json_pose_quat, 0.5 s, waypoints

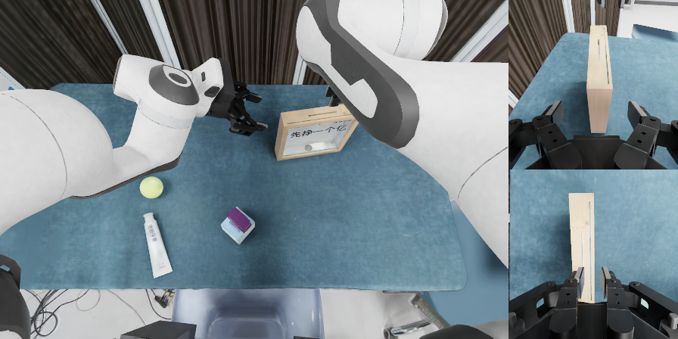R 644 -151 320, 1 -1 -100, -97 -26 0, 22. L 624 15 252, 23 -78 -58, -96 -28 -2, 75. Camera 222 -7 835, 39 3 -92, 10 -99 1
{"right": {"position": [0.644, -0.151, 0.320], "rotation": [0.003, 0.793, -0.609, 0.006], "gripper": 0.022}, "left": {"position": [0.624, 0.015, 0.252], "rotation": [0.270, 0.708, -0.538, 0.370], "gripper": 0.075}}

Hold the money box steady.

{"right": {"position": [0.641, -0.153, 0.319], "rotation": [0.001, 0.795, -0.607, 0.000]}, "left": {"position": [0.618, 0.014, 0.255], "rotation": [0.277, 0.710, -0.535, 0.366]}}
